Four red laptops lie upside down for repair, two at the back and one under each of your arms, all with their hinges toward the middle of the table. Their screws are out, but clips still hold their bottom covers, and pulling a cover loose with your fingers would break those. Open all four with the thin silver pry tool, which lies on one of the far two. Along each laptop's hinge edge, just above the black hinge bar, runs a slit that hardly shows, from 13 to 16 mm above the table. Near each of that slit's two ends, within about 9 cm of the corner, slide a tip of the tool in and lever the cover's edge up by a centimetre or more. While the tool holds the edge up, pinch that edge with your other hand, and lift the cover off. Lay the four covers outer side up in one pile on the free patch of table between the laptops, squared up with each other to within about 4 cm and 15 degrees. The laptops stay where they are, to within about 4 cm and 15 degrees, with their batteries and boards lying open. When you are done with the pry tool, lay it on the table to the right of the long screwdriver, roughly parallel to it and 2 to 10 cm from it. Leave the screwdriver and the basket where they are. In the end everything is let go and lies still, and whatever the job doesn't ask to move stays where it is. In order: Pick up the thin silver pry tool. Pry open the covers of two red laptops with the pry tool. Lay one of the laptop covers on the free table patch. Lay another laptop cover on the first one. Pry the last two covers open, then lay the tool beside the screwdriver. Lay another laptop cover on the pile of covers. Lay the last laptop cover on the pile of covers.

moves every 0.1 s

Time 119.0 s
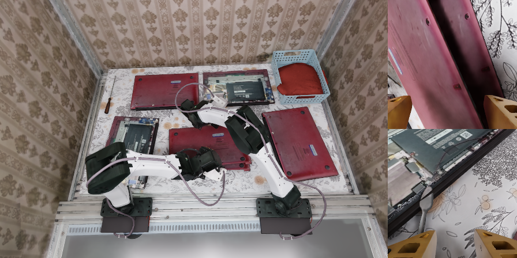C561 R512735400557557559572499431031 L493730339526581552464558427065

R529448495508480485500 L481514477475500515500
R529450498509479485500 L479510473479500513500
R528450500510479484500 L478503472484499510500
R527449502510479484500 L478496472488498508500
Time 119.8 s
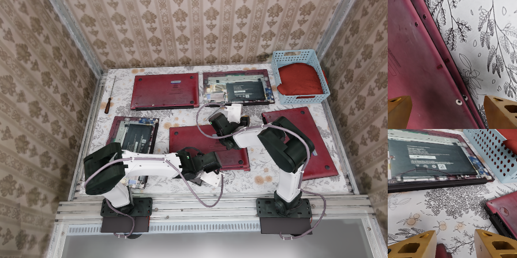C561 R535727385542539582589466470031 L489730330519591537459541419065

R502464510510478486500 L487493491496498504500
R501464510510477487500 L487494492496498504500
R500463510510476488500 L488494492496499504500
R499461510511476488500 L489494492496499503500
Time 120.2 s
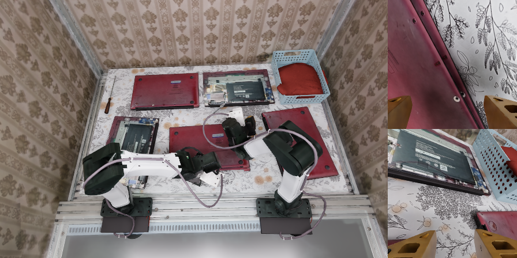C561 R541728382531535588586449490031 L488730330517592536459540418065

R498461509511475488500 L490494493496499503500
R497462508511475488500 L493495494497500502500
R498462507511474488500 L495498495497500502500
R497462506512474488500 L497499497
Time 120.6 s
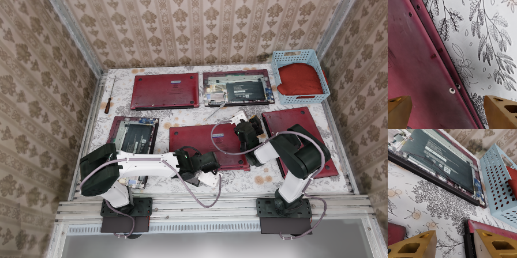C561 R546728381519533592578438507031 L486728329516592535460538417065

R497462505512473488500 L499500498
R495462504512473487500
R495462504512472487500
R495462503512472486500
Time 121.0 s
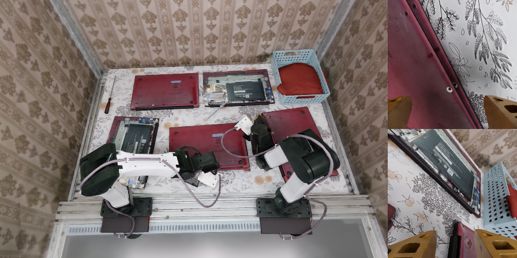C561 R552727379502534594563427525031 L486728328515593533459536416065

R495464502512471486500
R494466500512471485500
R494468499511470484500
R494471497511470484500
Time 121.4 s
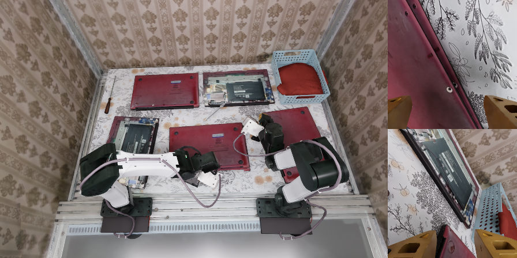C561 R557723379486532594546418535031 L486728328515593533459536416065

R495474495509470483500
R494480492507471483500
R490483493506476486500
R490484494506478488500
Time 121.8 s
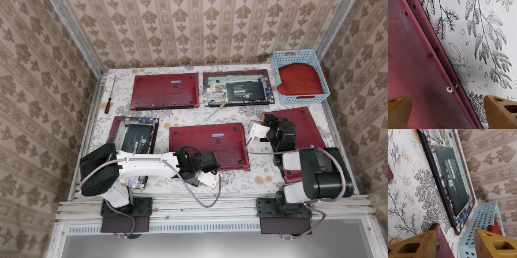C561 R560722377472534590526413542031 L486728328515593533459536416065

R491483496506479488500
R497480498507480488500
R498475500508479488500
R497473501509479488500
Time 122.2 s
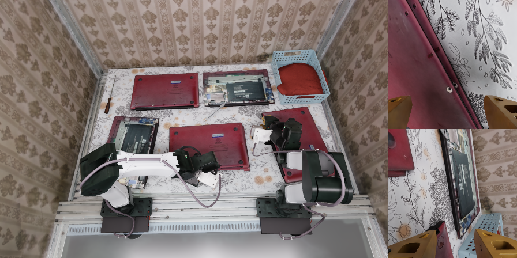C561 R563723375464540584511412546031 L486728328515593533459536416065

R495473502509483491500
R492476502508487495500
R492477503508490497500
R494475505509493499500
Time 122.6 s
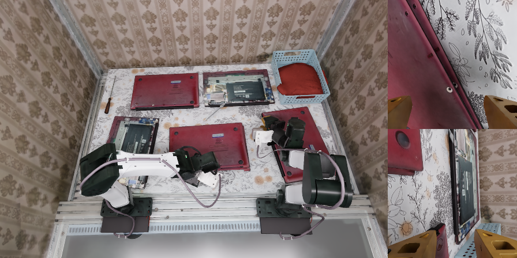C561 R563723374458542580502412547031 L486728328515593533459536416065

R496473507509494499500
R497472508509495499500
R498475507508496500500
R498485504506498500500
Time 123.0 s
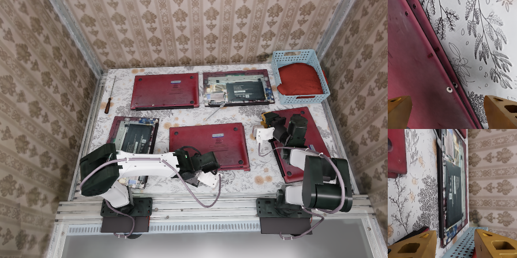C561 R562717376455537581500409541031 L486728328515593533459536416065

R499496500
hold
hold
hold
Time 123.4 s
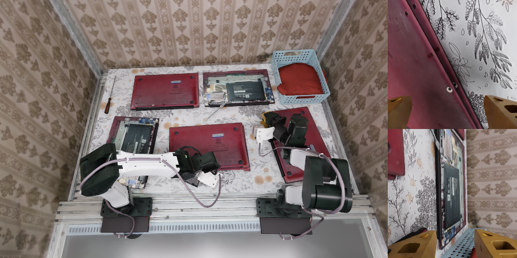C561 R562717376454536581500409541031 L486728328515593533459536416065

L501491508500497497461
L503481517499495494461
L507477529498491488480
L507476539497487484500
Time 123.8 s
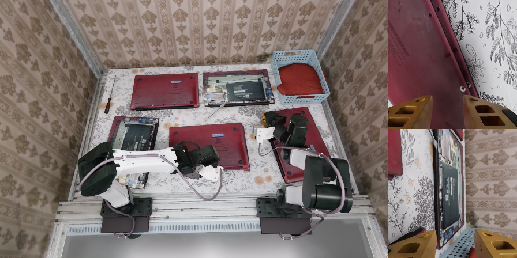C561 R562716377454535582500408540031 L487724333519592533467538414027

L504485529497490488500
R500503499 L510491530497491486500
R500503499 L516494534497490482500
R500503499 L515495530498491484500
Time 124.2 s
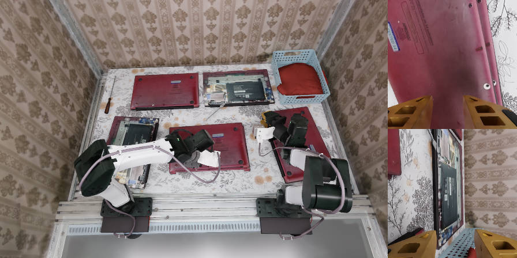C561 R562716377454535582500408539031 L487722342525591532481537409027

R500503499 L517496536499489482500
R500503499 L520499538498488480500
R500502500 L517500533498490483500
L516501538498488482500
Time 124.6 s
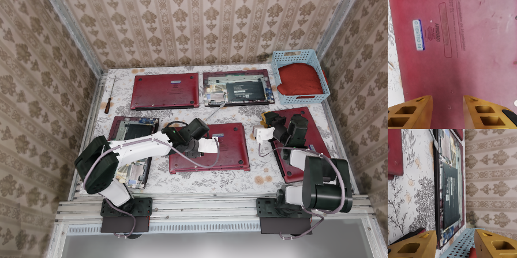C561 R562717376454535582500408539031 L489722351534588534497537407027

L519500540497488480500
L517500534498490483500
L518499538498488482500
L520497541498488479500
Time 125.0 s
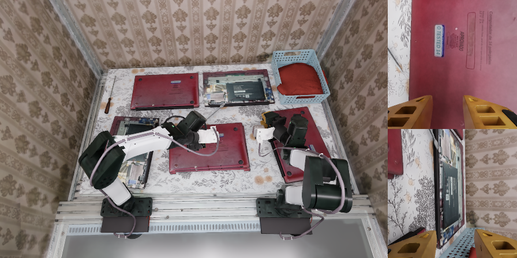C561 R562717376455535582500408539031 L492723359541584535512534407027

L518497536499490482500
L517497541499488481500
L519496543498487479500
L517495536499489482500
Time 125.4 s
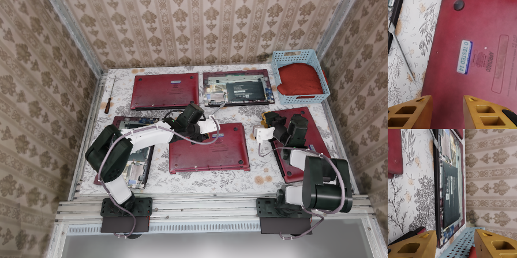C561 R562717376455535582500408540031 L495724369548579538527528408027

L515496541499488481500
L516495543499487479500
L515496538500489482500
L514497542499488481500
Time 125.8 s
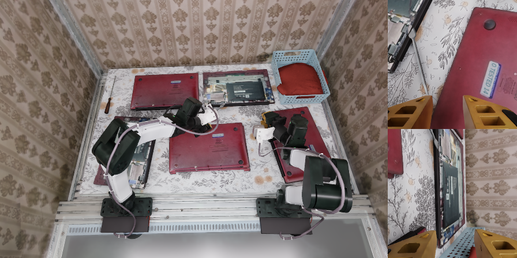C561 R562717376455535582500408540031 L498725378554573542541521411027

L515497545499487479500
L513497538500489482500
L511502538500489482500
L511504534500490483500
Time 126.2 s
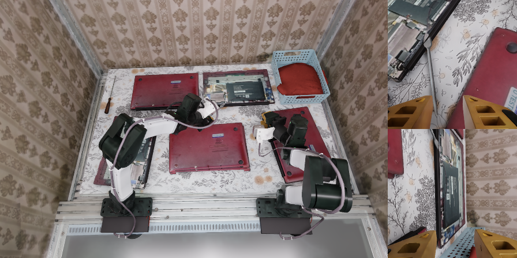C561 R562717376455536582500408540031 L502726386558567547553512416027

L512506536500490482500
L508504530501492486500
L506503526502493487500
L506502524503494489500
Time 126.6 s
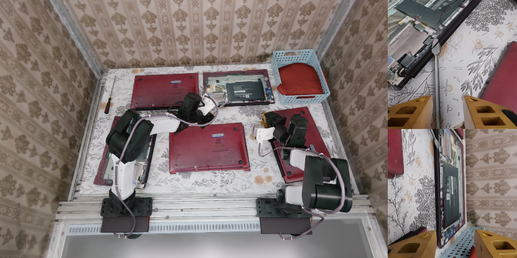C561 R562717376455536582500408540031 L504730392560563550560505420027

L506503523503495489500
L504505521502496491500
L503505519502496491500
L503503518503496492500
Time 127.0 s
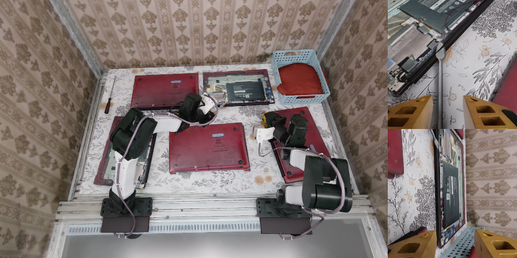C561 R562717376455536582500408540031 L505732395561560551563502423027

L503504515503497493500
L502506514503498494500
L501506513503498495500
L501504513503498495500
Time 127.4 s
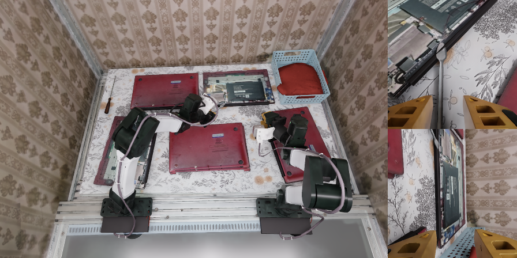C561 R562717376455536582500408540031 L506734396562559552564500423027

L500502512503498495500
L500500512503498495500
L500500511503499496500
L499501511503499496500
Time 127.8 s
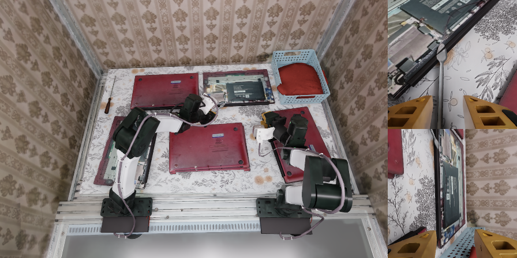C561 R562717376455536582500408540031 L506734396562558552564500424027

L499501511503499496500
L499501509503499497500
L501499506502499497500
L503496503
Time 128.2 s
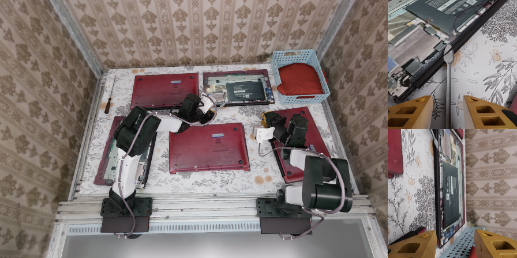C561 R562717376455535582500408540031 L505735399563556554566500424027

L502497501
hold
hold
L500502499
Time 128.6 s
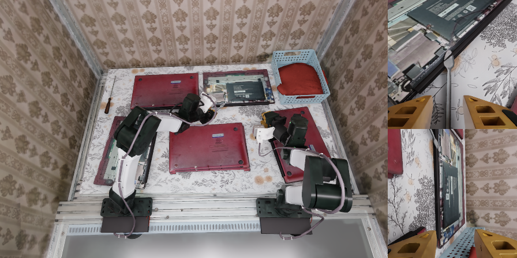C561 R562717376455535582500408540031 L506734399564554555566500424027

L500502499
L499502499
L499502499
L500502499
L500502499
L500502499
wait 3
L502505501
L505510504
L508516507
L510518509
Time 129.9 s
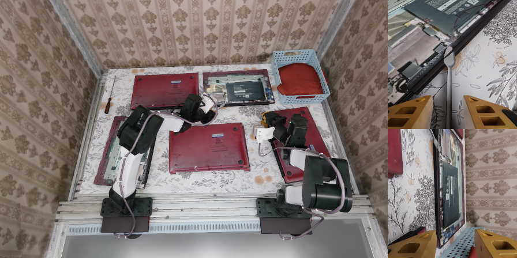C561 R562717376455535582500408540031 L507738400563556554566499425027

L510517508
L509514507
L507508506503500499500
L504507504503500499500
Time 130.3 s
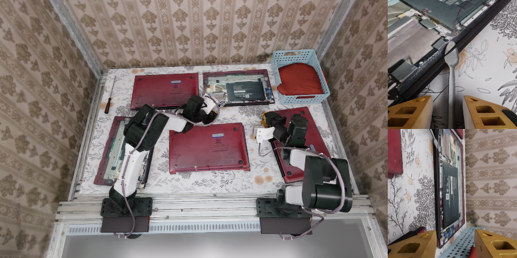C561 R562717376455535582500408540031 L509743403563555554566499425027

L502507501
L501506499
L500507498
L500507498
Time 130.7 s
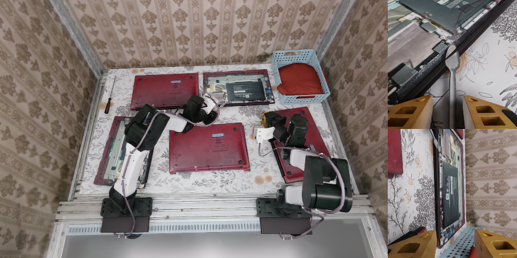C561 R562717376455535582500408540031 L509743404564554555566500425027

L500507497
L500507497
L499506497
L499506497
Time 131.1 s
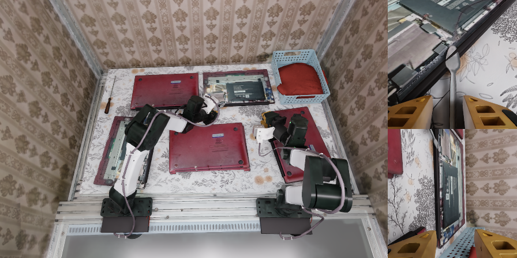C561 R562717376455535582500408540031 L510743404564553555566500425027

L499506497499500502474
L499506497499500502474
L498506497498500502491
L498506497
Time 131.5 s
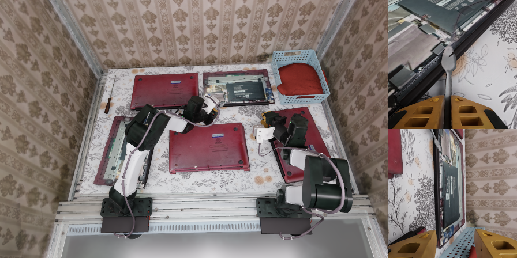C561 R562717376455535582500408540031 L510743404564553555565500424006

L498506497
L498506497
L498506497
L498506497
L497501497
L497495496
L493485495498497501496
L490475494498495501496
L482465492497488500496
L474456492496482499496
L470456496497476496496
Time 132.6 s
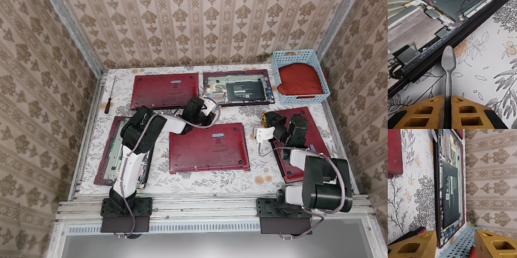C561 R562717376455535582500408540031 L505742399556561557572498431006

L469455501499472494496
L470458504501470492496
L471460505502469491496
L471460506503469491496
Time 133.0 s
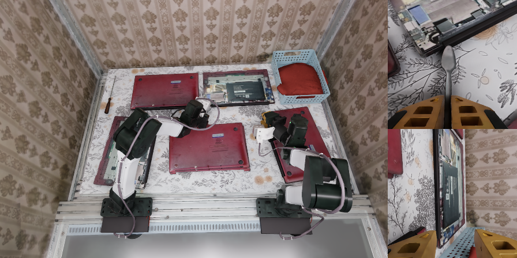C561 R562717376455535582500408540031 L497741395538566564587496452006

L470460506504468490496
L469460506504468490496
L468463505504468490496
L470467505505469491496
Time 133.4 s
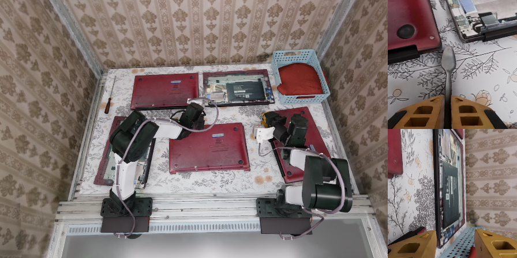C561 R562717376455535582500408540031 L490740394522568570597495474005

L473470504505472491496
L477471504505476491496
L481472505506480492496
L485471506507483492496
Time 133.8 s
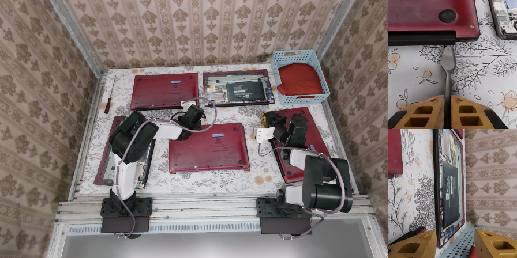C561 R562717376455535582500408540031 L483741393506570571600494498005

L488471507508486492496
L491472507508487492496
L494472507508490493496
L496474507508492493496
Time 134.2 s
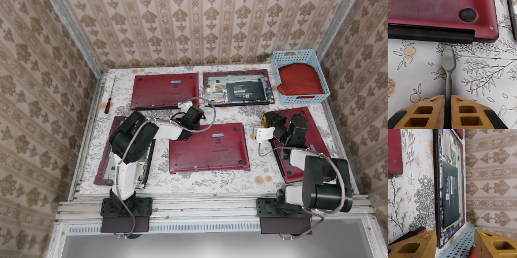C561 R562717376455535582500408540031 L481742393500570571600493507005

L498477507508494494496
L499478507507495494496
L500477508507496494496
L500476509508496494496
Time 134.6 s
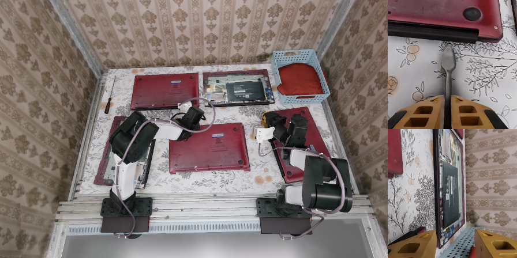C561 R562717376455535582500408540031 L480742392499570571599493508005

L500476509508496494496
L500476509508496494496
L501476509508497495496
L502476509507497495496
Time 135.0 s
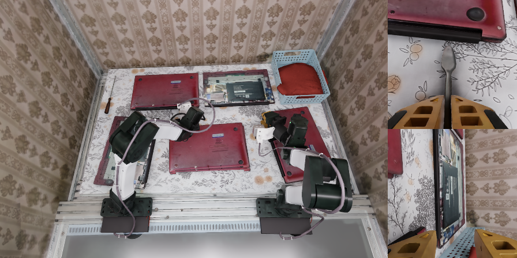C561 R562717376455535582500408540031 L480742392498569572599493510005

L503477509507498495496
L503480507506499495496
L502488505504499497496
L500497502
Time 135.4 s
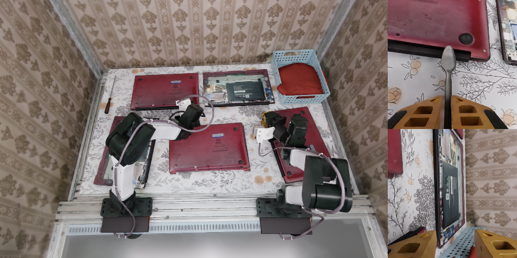C561 R562717376455535582500408540031 L481736395500565576599487511005

L499503500
L499504499
L500503499
L500503499
L499503499
L499503499
L500503499
L500503499
L499503499
L499506500
L499509501498501501496
L499511501498501502496
L500513500497501502496
L499516499496501502496
L499516499496501502496
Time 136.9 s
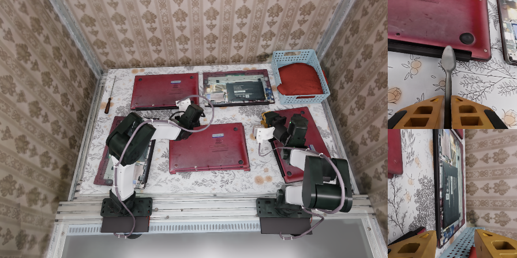C561 R562717376455535582500408540031 L481736395500565576599488511005

L499514500497501502496
L500512500497501502496
L500512500497501502496
L500511500497501502496
L500511500497501502496
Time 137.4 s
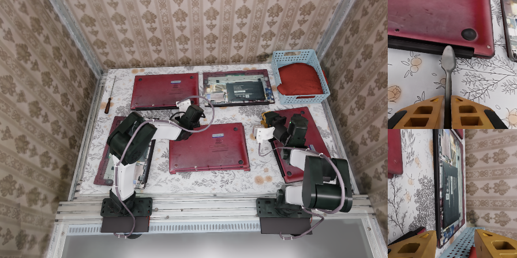C561 R562717376455535582500408540031 L480738394499566575599489511005

L500508501
L501504501
L502500502
L501499502
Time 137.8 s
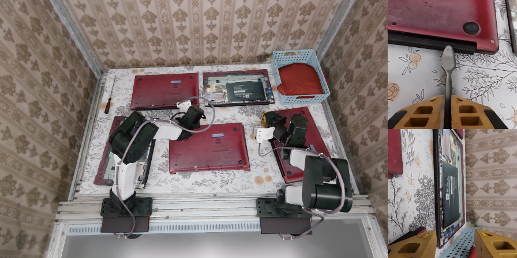C561 R562717376455535582500408540031 L481740394499567574599489511005

hold
hold
hold
hold
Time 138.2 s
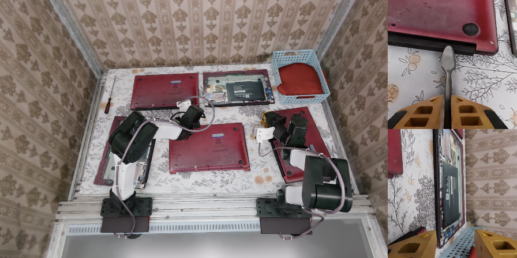C561 R562717376455535582500408540031 L481740395499567574599489511005

hold
hold
L500502499
L500504499
L499504502
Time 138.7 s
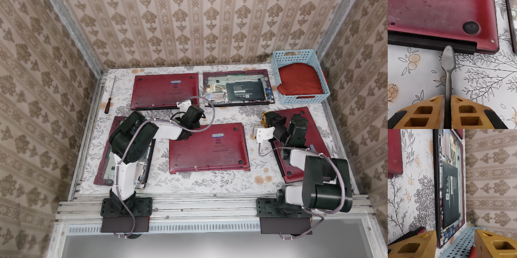C561 R562717376455535582500408540031 L480740394499567574599490511005

L499502504
L500500506
L500498507
L500497506
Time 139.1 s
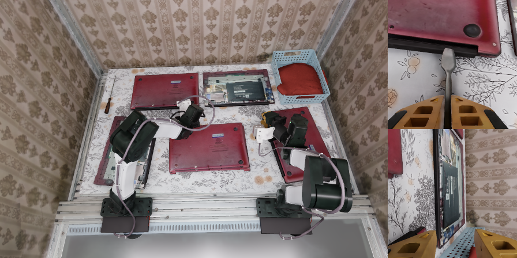C561 R562717376455535582500408540031 L480740396499567574599490511005

L501496504
L501497502
L501498501
hold
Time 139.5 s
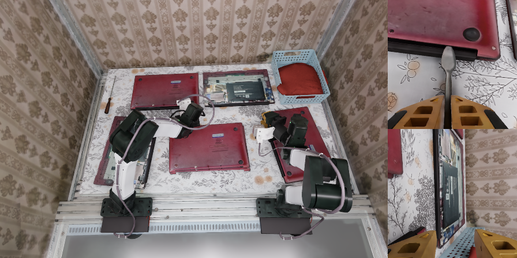C561 R562717376455535582500408540031 L480740397499567574599490511005

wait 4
L501497500501500499496
L501495501
L501495503
L501495504
L500496507503500499496
L500497510505500499496
L500498513506499499496
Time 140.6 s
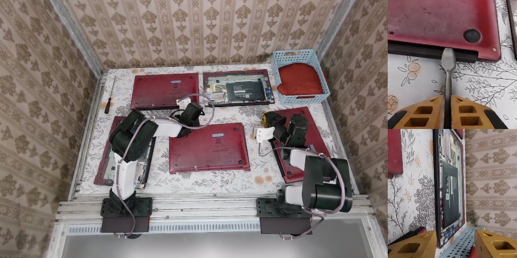C561 R562717376455535582500408540031 L480740397499567574599491510005

L500499515507499498496
L501499515506499499496
L500499514505499499496
L500499511504499499496
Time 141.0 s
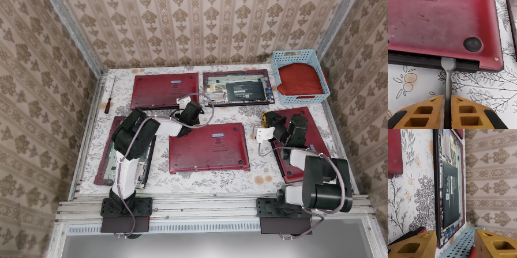C561 R562717376455535582500408540031 L480741401499565576599490510005

L500499507503499499496
L500497505501500499496
L501496504498500499496
L501494504494500499496
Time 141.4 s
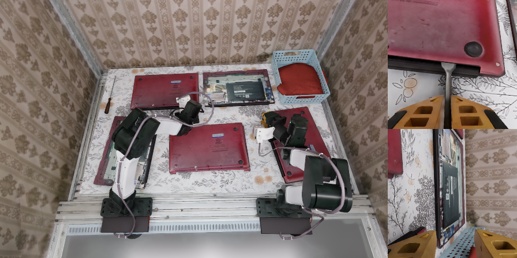C561 R562717376455535582500408540031 L480741402499566575599490510005

L501494502491500499496
L501493501490499498496
L501492501489499497496
L501491501490499496496
